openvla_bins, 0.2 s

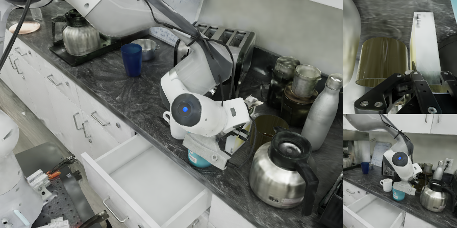R 197 48 936, 49 17 85, -74 -44 51, 21. Camera 925, 0 -76 -65

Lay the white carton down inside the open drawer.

120 113 119 128 128 128 58
